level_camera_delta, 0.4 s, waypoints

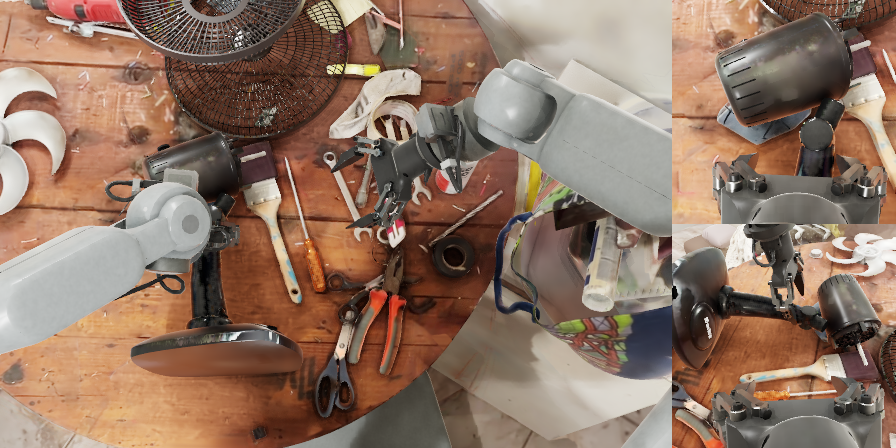R 8 1022 333, -67 72 -17, -24 0 97, 89. L -214 1115 307, -8 96 26, 100 9 -4, 88. Camera 1202, 0 96 28, 100 0 0

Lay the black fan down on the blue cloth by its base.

R499500501500500500501 L500485495499501500501
